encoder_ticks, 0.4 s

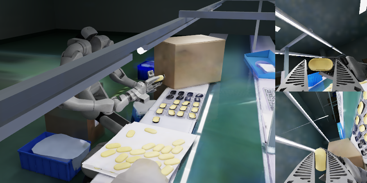R joints -85 -57 -31 -113 150 -27 21, 484 16 245, 52 81 28, -10 38 -92, 35. L joints 89 26 13 -88 -42 -41 -58, 473 46 251, 37 -79 48, -82 -52 -23, 90. Camera 971 -1660 803, -33 88 -34, 94 35 0
1086,1397,1694,759,3755,1746,2286,35,3056,2348,2200,1051,1571,1585,1387,90

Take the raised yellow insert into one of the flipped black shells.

1086,1397,1694,759,3755,1746,2286,25,3046,2342,2206,1056,1582,1583,1396,90
